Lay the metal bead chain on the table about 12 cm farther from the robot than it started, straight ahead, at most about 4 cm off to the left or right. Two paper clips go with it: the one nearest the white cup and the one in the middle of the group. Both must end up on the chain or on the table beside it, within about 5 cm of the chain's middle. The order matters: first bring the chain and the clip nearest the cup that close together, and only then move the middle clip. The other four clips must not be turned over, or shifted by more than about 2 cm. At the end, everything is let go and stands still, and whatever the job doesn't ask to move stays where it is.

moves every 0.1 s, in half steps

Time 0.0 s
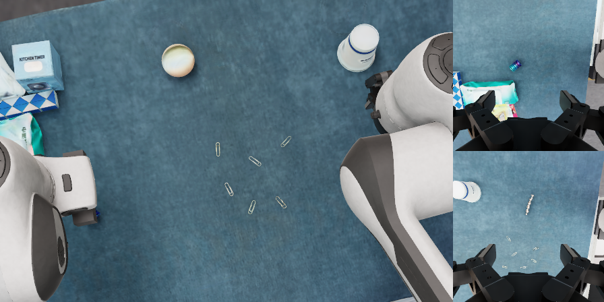C577 R555737310501600504527504404085e586656193 L436740280499600499522499402085e464655165

R506530502500506500493
R513558506500510500493
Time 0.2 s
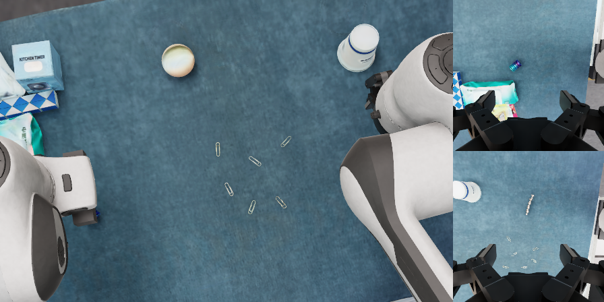C577 R555738311501600504527504404081e586656193 L436740280499600499522499402085e464655165

R513560506498510499494
R517580505496512499493
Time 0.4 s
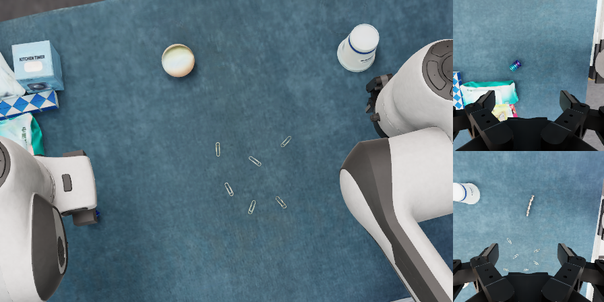C577 R555742311501600505525504403078e585656194 L436740280499600499522499402085e464655165

R519590507496514501493
R520596512496514501494
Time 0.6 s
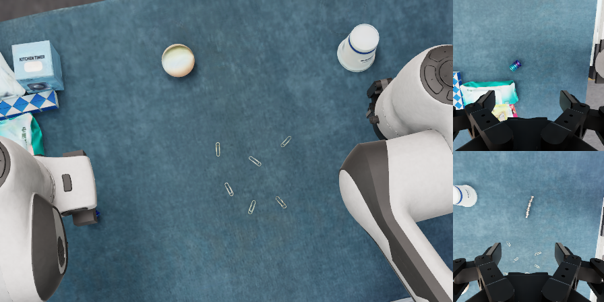C577 R556747311501600505522504403071e584655196 L436740280499600499522499402085e464655165

R522604510496514501493
R524608511496514501493
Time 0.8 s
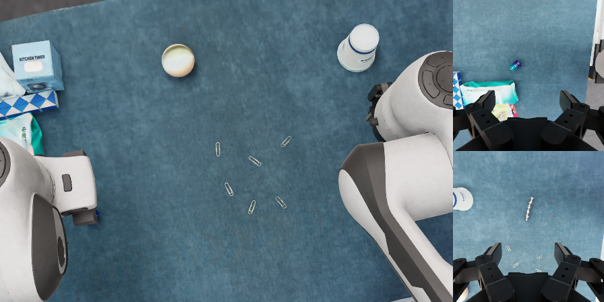C577 R557752312500600504521504402070e584654198 L436740280499600499522499402085e464655165

R524606511496514501494
R524606511496516499493
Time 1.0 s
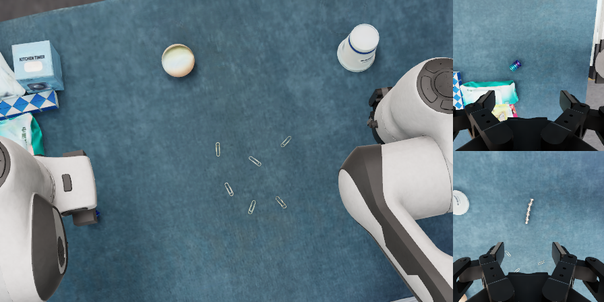C577 R559761312500600504517504402064e582652203 L436740280499600499522499402085e464655165

R524608511496516499493
R524604511496516499494
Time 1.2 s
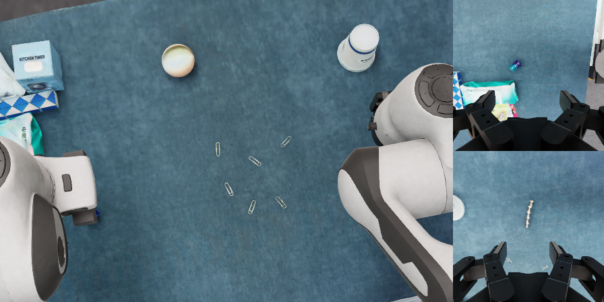C577 R560768313500600504514504401057e581650208 L436740280499600499522499402085e464655165

R525608509494514498493
R525608509494514498493
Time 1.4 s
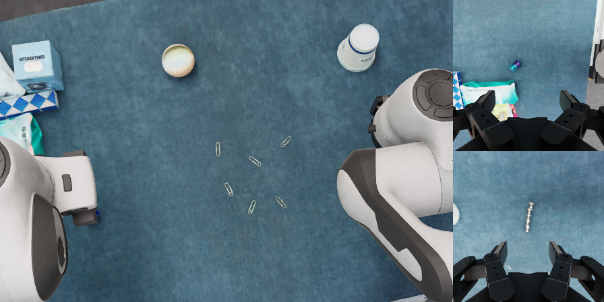C577 R562774314500600504511504401053e579649214 L436740280499600499522499402085e464655165

R525606509494514498494
R523606508494514498493
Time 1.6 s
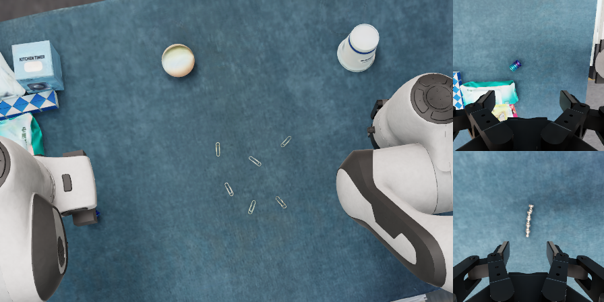C577 R563781314500600503508503400050e578648221 L436740280499600499522499402085e464655165

R521602506494514498493
R517592505496512499494
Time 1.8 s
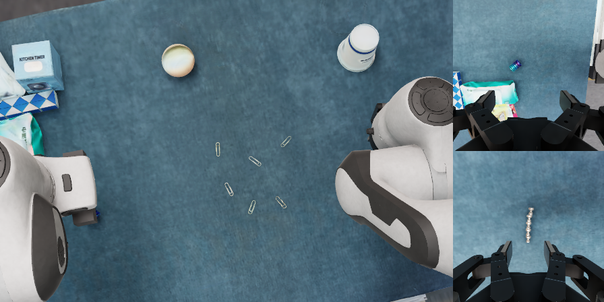C577 R564788315500600503505503400043e577647229 L436740280499600499522499402085e464655165

R515580504496510499500
R512558501496508499500
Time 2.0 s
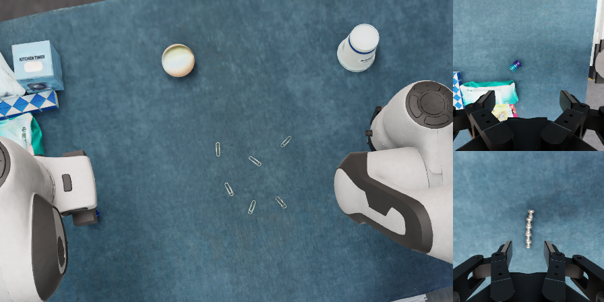C577 R565793315500600502503502400043e576647235 L436740280499600499522499402085e464655165

R510548501496508499493
R509540505498508499493
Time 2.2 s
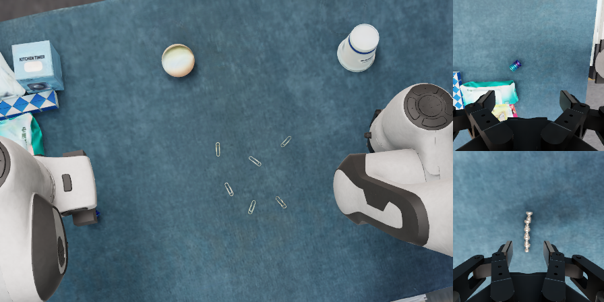C577 R565796315500600501502501400039e575648239 L436740280499600499522499402085e464655165

R507536506498508499494
R507534506498508499500
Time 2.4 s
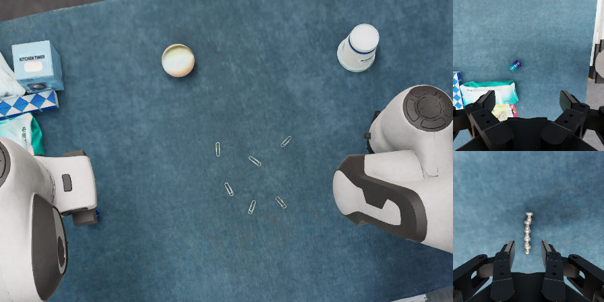C577 R565797315500600501501501400036e575648241 L436740280499600499522499402085e464655165

R507534504498508499500
R507534506498508499500
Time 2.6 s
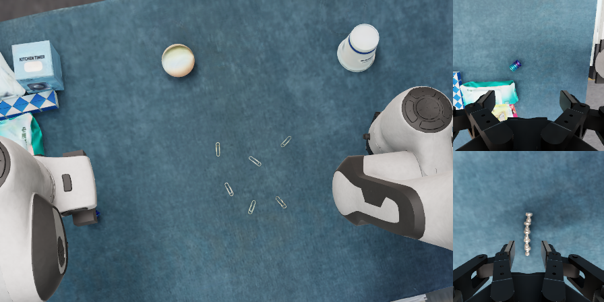C577 R565799315500600501500501400036e575648243 L436740280499600499522499402085e464655165

R507534506498508499500
R507532506498508499500
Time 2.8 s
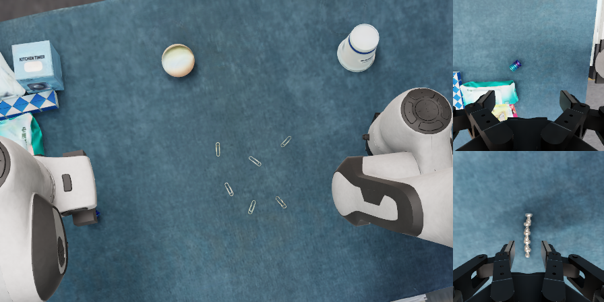C577 R565800315500600501498501400036e575649245 L436740280499600499522499402085e464655165

R507526506498506499500
R507520506
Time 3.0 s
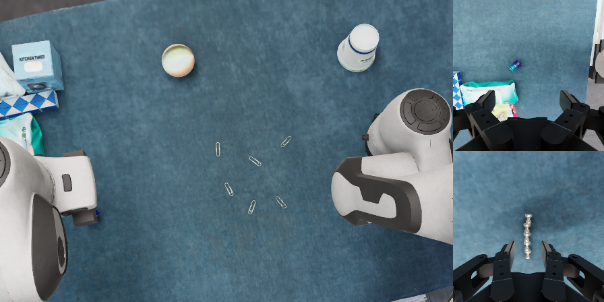C577 R565801315500600501498501400036e574649246 L436740280499600499522499402085e464655165

R507516506
R505514505
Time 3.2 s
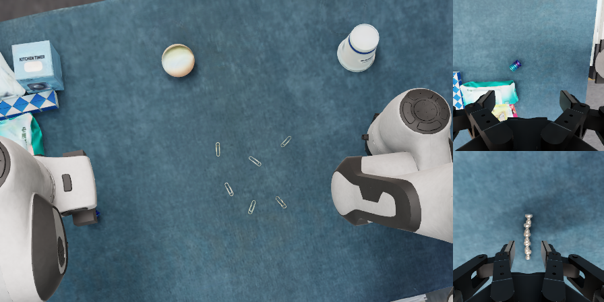C577 R565802315500600501498501400036e574649247 L436740280499600499522499402085e464655165

R505512505
R505512503
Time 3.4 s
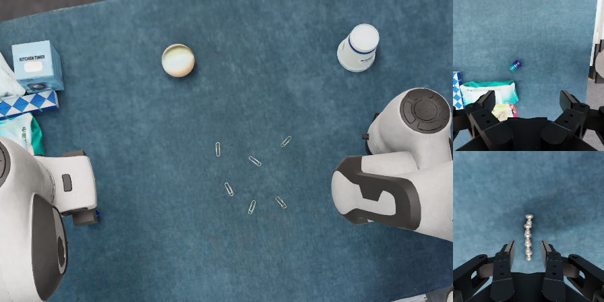C577 R566802315500600501497501400036e574649248 L436740280499600499522499402085e464655165

R503510503
R502506501
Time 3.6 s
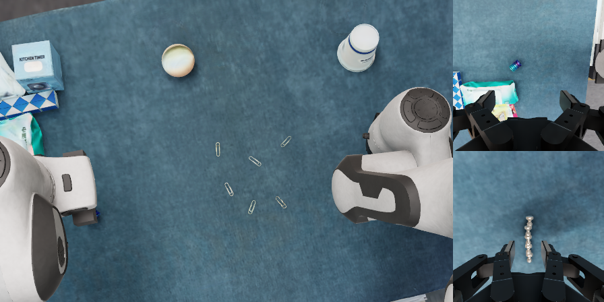C577 R566803315500600501496501400036e574650249 L436740280499600499522499402085e464655165

hold
hold
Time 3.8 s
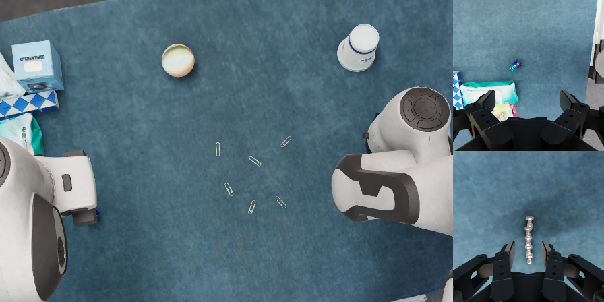C577 R566804315500600500496500400036e574650250 L436740280499600499522499402085e464655165

hold
R500496500
R500496500
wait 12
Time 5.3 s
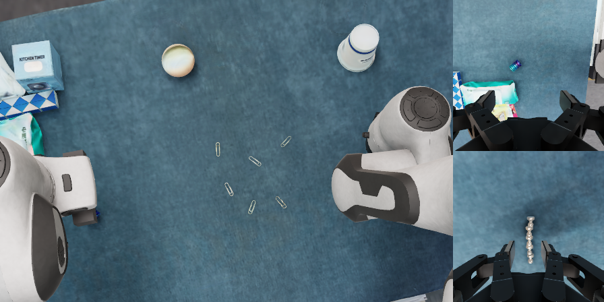C577 R566803316500600501496501400036e574650250 L436740280499600499522499402085e464655165

hold
R499500496
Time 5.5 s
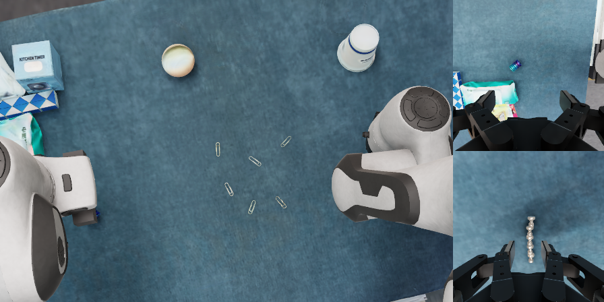C577 R566803316500600501496501400036e574650249 L436740280499600499522499402085e464655165

R499500496
R499500496
R500512494
R500520494
R500522494
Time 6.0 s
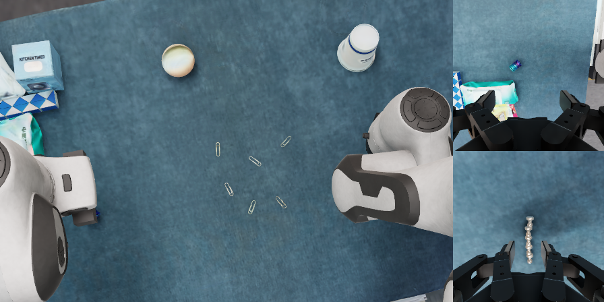C577 R566803315500600501496501400036e574650249 L436740280499600499522499402085e464655165

R501526498500498500491
R500530500500498500491
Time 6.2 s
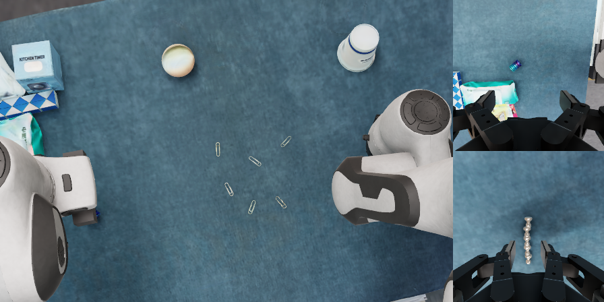C577 R566804315500600501496501400031e574650250 L436740280499600499522499402085e464655165

R499532502498498499492
R499534504
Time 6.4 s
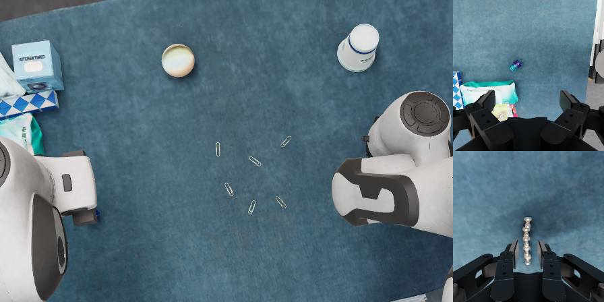C577 R566805314500600501496501400027e574650250 L436740280499600499522499402085e464655165

R499534504
R498534506
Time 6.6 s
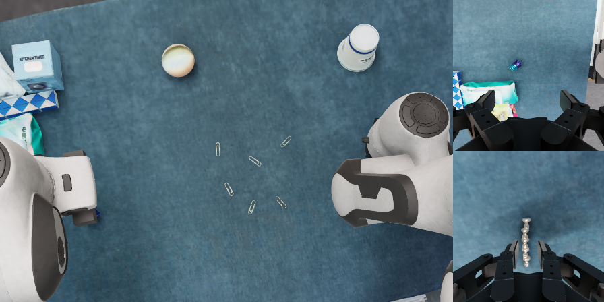C577 R566806314500600501496501400027e574650251 L436740280499600499522499402085e464655165

R498532508
R497530510
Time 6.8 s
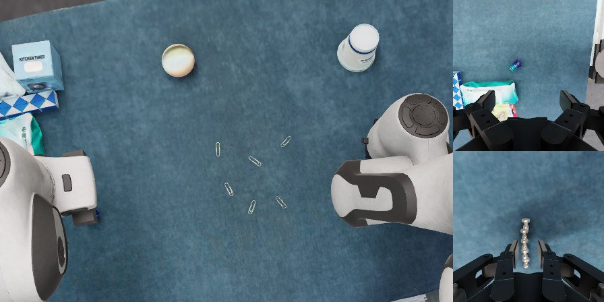C577 R566806314501600500496500400027e574651253 L436740280499600499522499402085e464655165

R497528510
R497526510
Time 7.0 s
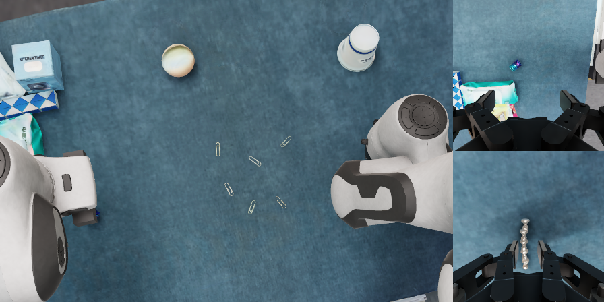C577 R566807314501600500496500400027e574651253 L436740280499600499522499402085e464655165

R497524512
R497522512
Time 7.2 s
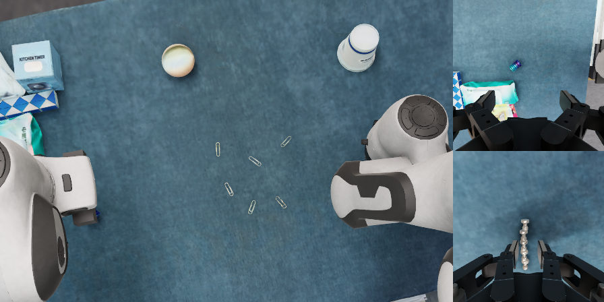C577 R566807314501600500496500400027e574651254 L436740280499600499522499402085e464655165

R497520512
R497520512
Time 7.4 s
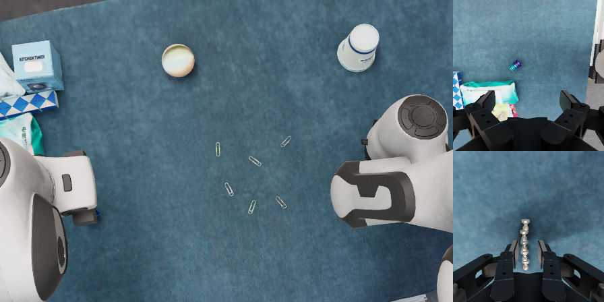C577 R566808314501600501496501400027e573651254 L436740280499600499522499402085e464655165

R497518510
R498516508
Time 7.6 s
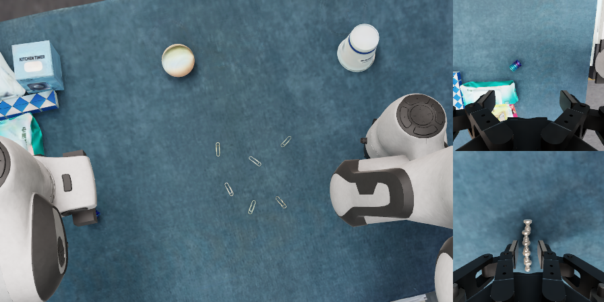C577 R566808315501600501496501400027e573652256 L436740280499600499522499402085e464655165

R499510504
R499504502
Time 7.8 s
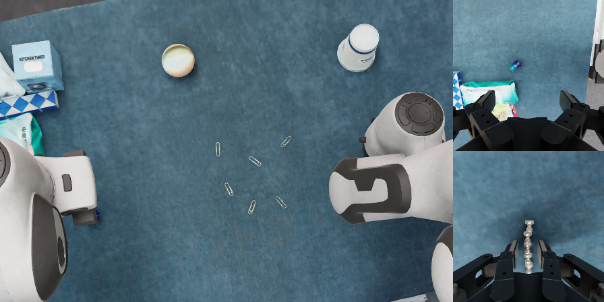C577 R566810315501600500497500400027e573653258 L436740280499600499522499402085e464655165

hold
R498494499
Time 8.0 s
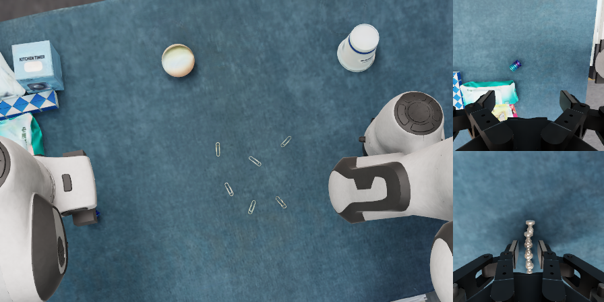C577 R566811315501600500497500400027e573653259 L436740280499600499522499402085e464655165

R499492498
R499494498
R501494498
R501494498
R501494498
R501494498
R501494498
R501494496
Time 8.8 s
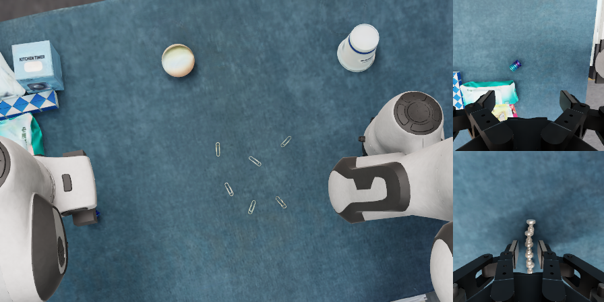C577 R566810316501600500497500400027e573653259 L436740280499600499522499402085e464655165

R501494496
R502496494
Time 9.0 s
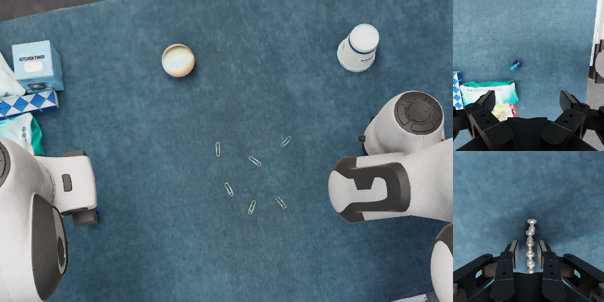C577 R566810316501600500497500400027e573653258 L436740280499600499522499402085e464655165

R502498494
R502500494
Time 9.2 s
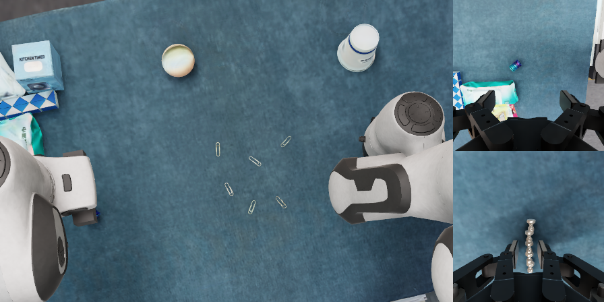C577 R566810316501600500497500400027e573652258 L436740280499600499522499402085e464655165

R501500496
hold
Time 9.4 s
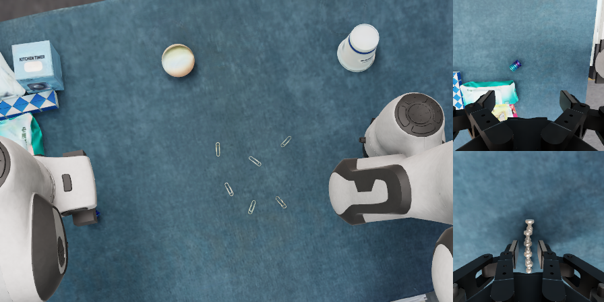C577 R566810315501600500497500400027e573652258 L436740280499600499522499402085e464655165

hold
hold
hold
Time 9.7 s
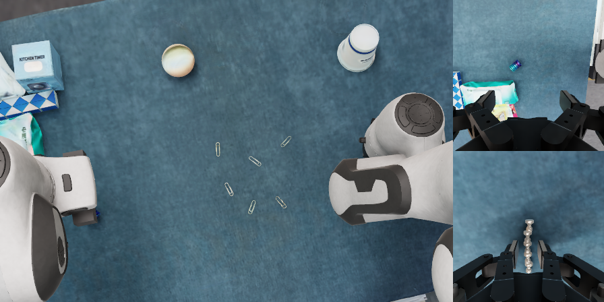C577 R566810315501600500497500400027e573652258 L436740280499600499522499402085e464655165

R500500500500502500473
R500500500500502500473
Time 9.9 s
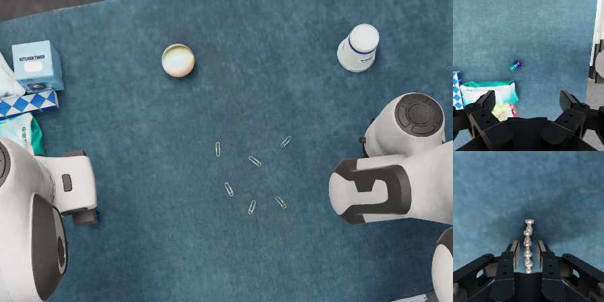C577 R566810315501600500497500400018e573652258 L436740280499600499522499402085e464655165

R500500500500502500475
R500500500500502500489
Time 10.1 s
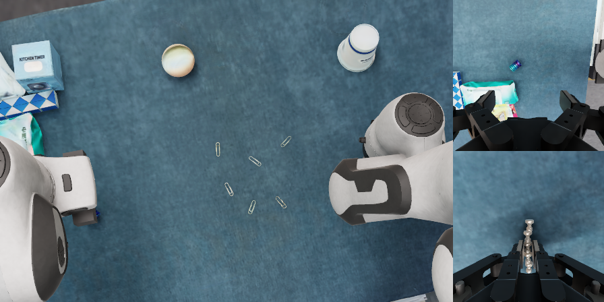C577 R566810315501600500497500400012e573652258 L436740280499600499522499402085e464655165

R500502500500502500489
R500502500500502500489
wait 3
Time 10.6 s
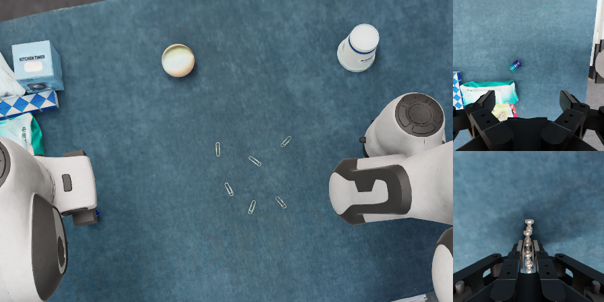C577 R566810315501600500496500400012e573652258 L436740280499600499522499402085e464655165

hold
R491484502
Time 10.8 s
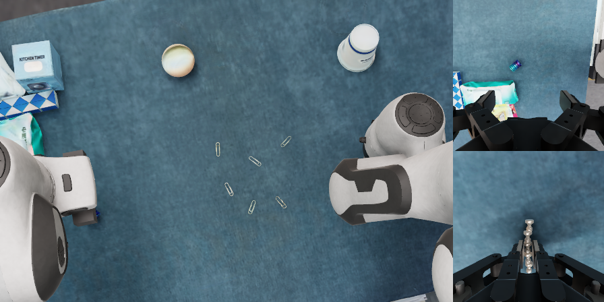C577 R566810315501600500496500400012e573652258 L436740280499600499522499402085e464655165

R484468504
R458456509501500504490
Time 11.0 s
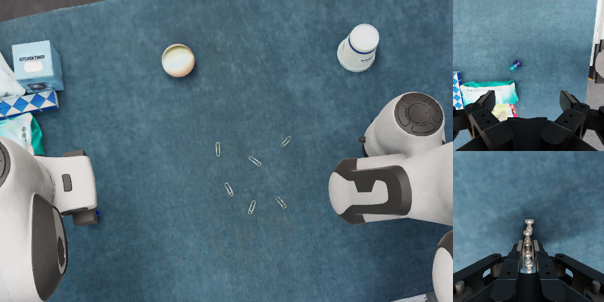C577 R566809315501600500496500400012e573652256 L436740280499600499522499402085e464655165

R433446517500498506490
R428450520500498506490
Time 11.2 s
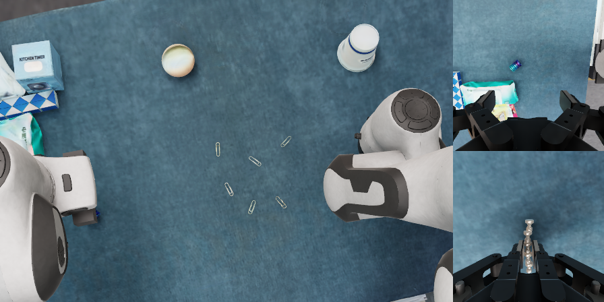C577 R562805316499600500495500400012e572651253 L436740280499600499522499402085e464655165

R415462523500496506490
R410478525500496506490
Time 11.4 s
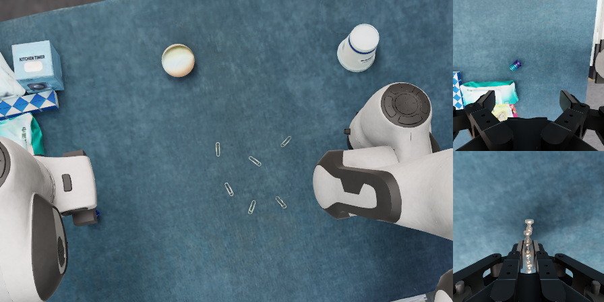C577 R556802317497600501496501400012e572650250 L436740280499600499522499402085e464655165

R403490528500498508490
R399498529500498508490
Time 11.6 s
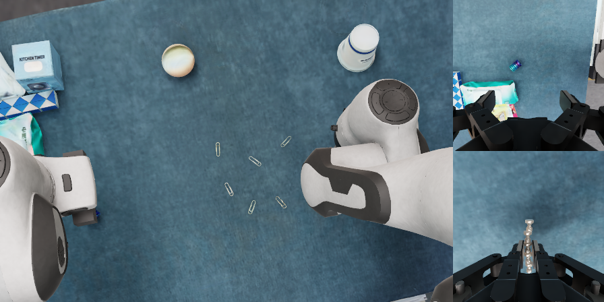C577 R549800318495600502496501400012e570650249 L436740280499600499522499402085e464655165

R396504532498498508490
R396512534496500507490
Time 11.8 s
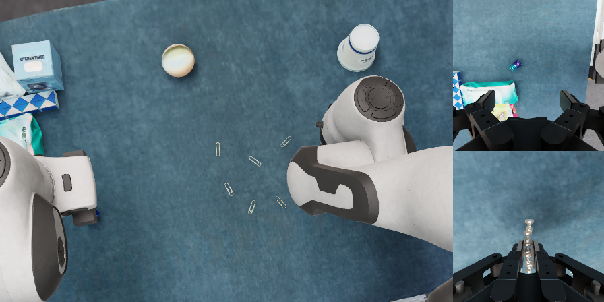C577 R542799320493600502496502400012e569650249 L436740280499600499522499402085e464655165

R399520535496500507490
R406526533497500505490
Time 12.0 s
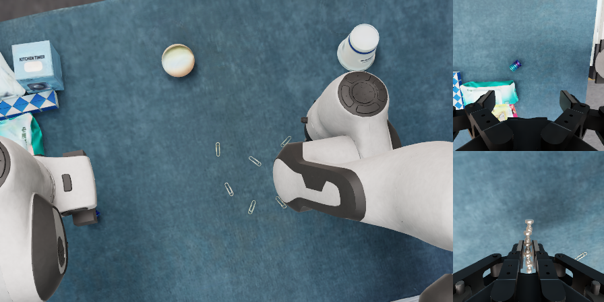C577 R535799322492600502496502400012e567651251 L436740280499600499522499402085e464655165

R419528530497500505490
R431528527497500505490
